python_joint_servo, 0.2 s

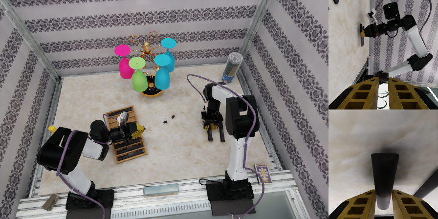R joints 5 123 85 -72 -3 7, 308 -270 23, -34 1 -94, -6 -100 1, 19. L joints -13 100 20 79 64 -92, 260 73 150, 17 -98 -3, 7 -2 100, 10. Camera -127 -14 933, 53 -2 -85, -5 -100 0
right.servo_j([0.086, 2.139, 1.490, -1.265, -0.049, 0.125])
right.gripper.move(0.019)
left.servo_j([-0.235, 1.753, 0.345, 1.371, 1.116, -1.602])
left.gripper.move(0.010)

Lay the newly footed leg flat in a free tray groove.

right.servo_j([0.134, 2.019, 1.544, -1.351, -0.152, 0.451])
right.gripper.move(0.000)
left.servo_j([-0.485, 1.954, 0.527, 1.432, 0.968, -1.596])
left.gripper.move(0.004)
